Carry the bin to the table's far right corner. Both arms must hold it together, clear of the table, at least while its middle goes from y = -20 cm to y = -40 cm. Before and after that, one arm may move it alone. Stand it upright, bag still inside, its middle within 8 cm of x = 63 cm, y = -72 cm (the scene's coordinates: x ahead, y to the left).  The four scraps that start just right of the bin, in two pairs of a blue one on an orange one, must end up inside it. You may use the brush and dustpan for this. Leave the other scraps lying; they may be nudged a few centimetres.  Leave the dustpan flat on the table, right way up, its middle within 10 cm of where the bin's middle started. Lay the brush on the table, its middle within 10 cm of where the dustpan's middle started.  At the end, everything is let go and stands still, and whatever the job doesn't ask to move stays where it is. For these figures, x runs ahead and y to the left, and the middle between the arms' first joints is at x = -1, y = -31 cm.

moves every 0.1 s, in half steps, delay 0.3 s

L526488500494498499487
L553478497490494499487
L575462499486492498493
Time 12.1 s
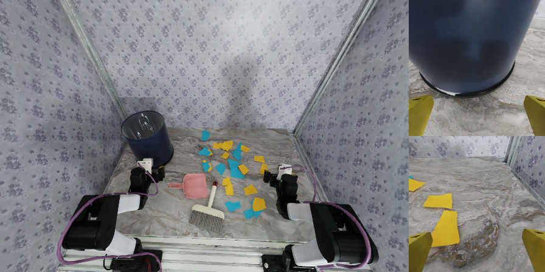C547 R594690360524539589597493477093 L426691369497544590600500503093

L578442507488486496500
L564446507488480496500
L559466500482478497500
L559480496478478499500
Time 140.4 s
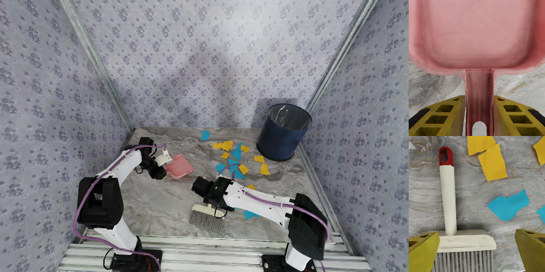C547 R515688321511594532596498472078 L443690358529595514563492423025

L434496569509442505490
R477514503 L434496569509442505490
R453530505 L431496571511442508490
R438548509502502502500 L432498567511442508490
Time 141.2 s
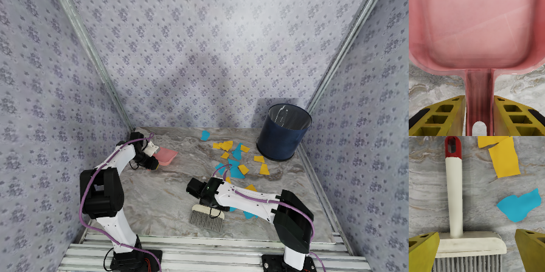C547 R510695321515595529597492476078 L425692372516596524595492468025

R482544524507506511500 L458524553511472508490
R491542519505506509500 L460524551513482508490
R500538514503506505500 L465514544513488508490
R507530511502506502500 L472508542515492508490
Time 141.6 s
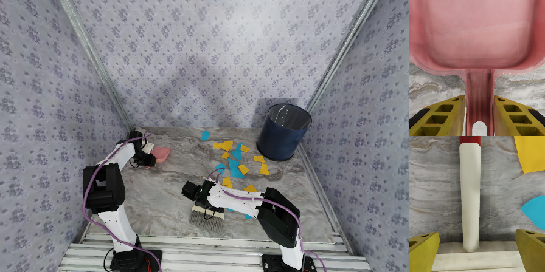C547 R505701324513594530597495476078 L421696376511596525599492486025

R507522507502506502500 L476506539515494508490
R507518507502506502500 L477510537513494508490
R507516505 L477512533511494508490
R509516505 L478514529509494507490
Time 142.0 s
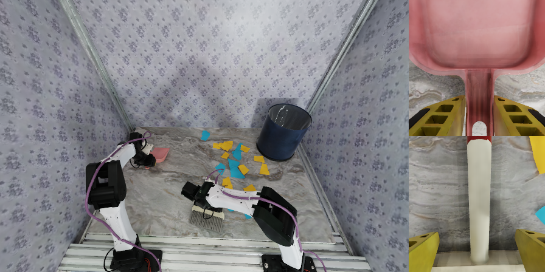C547 R504704325511594531597497475078 L419700379510596526599492489025

R509516505 L478518525509494507490
R509516505 L478520523507494507490
R509516505 L481516518505494507490
R509516505 L482514514505494507490
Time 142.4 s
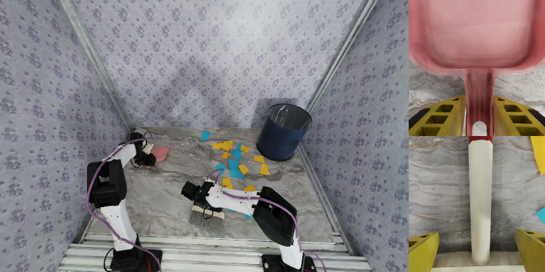C547 R503704325511594531597497475078 L419701382510595529599493489025

R509516505 L482512510503494507490
R508514503 L482512510503494507490
R504510503 L482512510503494507490
R500506500 L480512509503494507490
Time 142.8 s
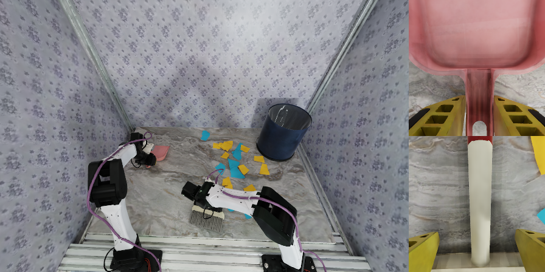C547 R504704325511594531597497475078 L418702383510595530599493489025

L482512510503494507490
L482510510503494507490
L482512510503494507490
L482510510503494507490
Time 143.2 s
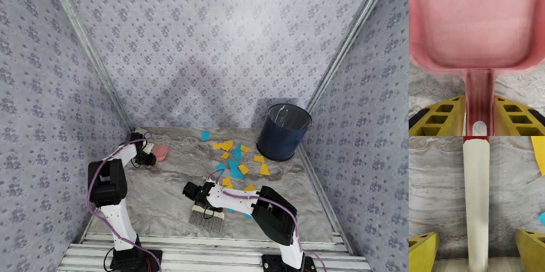C547 R504706326511594531596497474078 L418702383510595530599493489025

L482512510503494507490
L482510510503494507490
L482510510503494507490
L482510510503494507490
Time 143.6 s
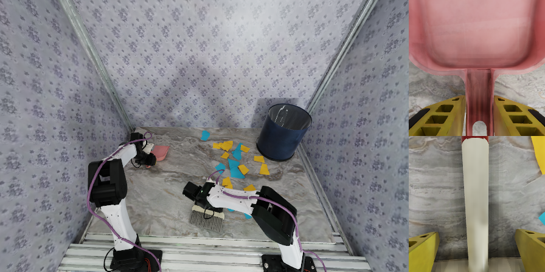C547 R505706326511594531596498473078 L418702383510595530599493489025

L482510510503494507490
L480510509503494507490
L483510508503494507490
L487508504501496504490
